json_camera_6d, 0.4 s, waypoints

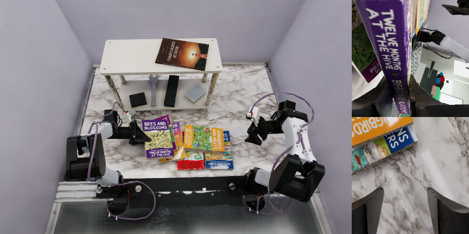R 342 77 900, -61 12 79, 43 -78 45, 64. L -130 106 910, 92 4 39, 35 -53 -78, 20. Camera 945, 0 -49 -87
{"right": {"position": [0.342, 0.077, 0.900], "rotation": [-0.669, -0.611, -0.423, 0.431, -0.783, 0.449], "gripper": 0.064}, "left": {"position": [-0.130, 0.106, 0.910], "rotation": [-0.174, -0.849, 0.499, 0.348, -0.527, -0.775], "gripper": 0.020}}

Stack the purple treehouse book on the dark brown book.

{"right": {"position": [0.341, 0.076, 0.900], "rotation": [-0.669, -0.613, -0.420, 0.435, -0.781, 0.447], "gripper": 0.065}, "left": {"position": [-0.127, 0.069, 0.845], "rotation": [-0.162, -0.856, 0.491, 0.351, -0.515, -0.782], "gripper": 0.000}}
